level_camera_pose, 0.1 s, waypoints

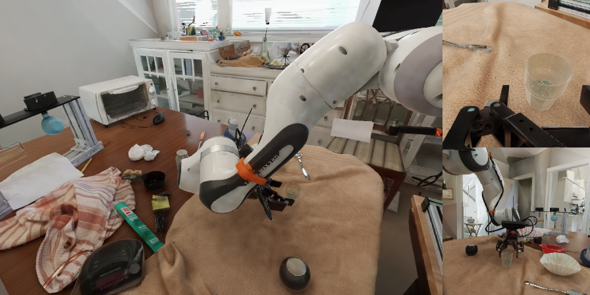R 189 482 498, 89 41 20, 22 0 -98, 79. Camera 529, -2 52 85, 100 3 0
R547620375589541520522500402079

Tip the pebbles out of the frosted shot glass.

R552621374589542519521501402074
